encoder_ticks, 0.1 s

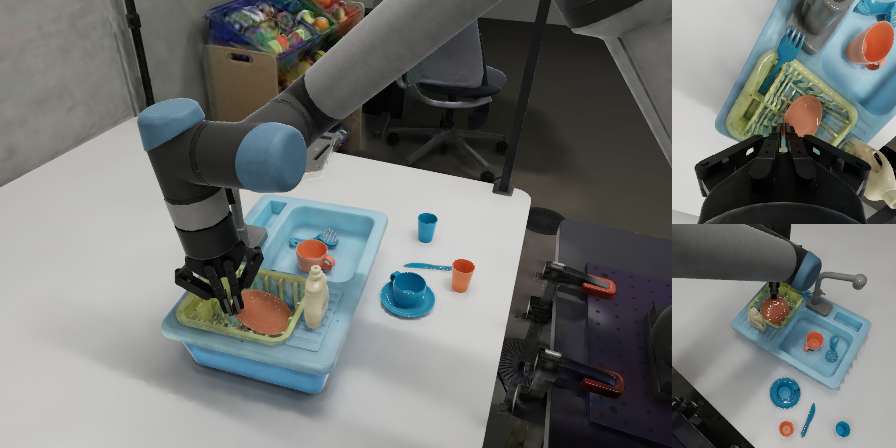R joints -181 -50 93 -125 -91 50, 629 120 120, -14 -2 -99, -76 -64 12, 6. Camera 282 541 642, 31 -75 -59, -92 -39 0
-10,1478,3103,627,1013,2612,6

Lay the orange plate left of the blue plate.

-10,1446,3096,657,1013,2611,0
